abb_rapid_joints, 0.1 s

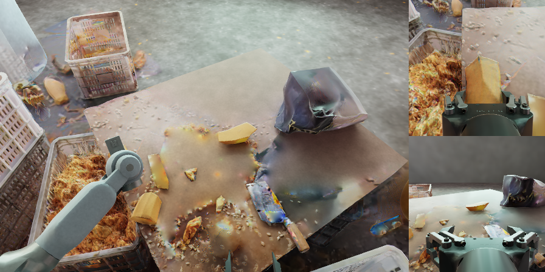R joints -103 78 33 129 9 -13 -4, 426 -202 166, 96 16 -23, 17 -99 1, 102. L joints 26 -76 3 -66 -76 24 -74, 691 278 33, 51 42 -76, 63 -77 0, 67. Camera 187 -134 866, 63 13 -76, 20 -98 0
T_ROB_R: MoveAbsJ [-103.3,77.9,32.9,129.1,8.9,-13.5,-4.4], vmax, fine, tool0;
T_ROB_R: g_MoveTo 101.8;
T_ROB_L: MoveAbsJ [26.1,-76.4,2.5,-66.2,-76.2,24.1,-74.4], vmax, fine, tool0;
T_ROB_L: g_MoveTo 67.1;

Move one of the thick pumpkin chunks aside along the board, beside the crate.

T_ROB_L: MoveAbsJ [25.7,-76.4,2.5,-66.1,-76.3,24.2,-74.5], vmax, fine, tool0;
T_ROB_L: g_MoveTo 26.7;
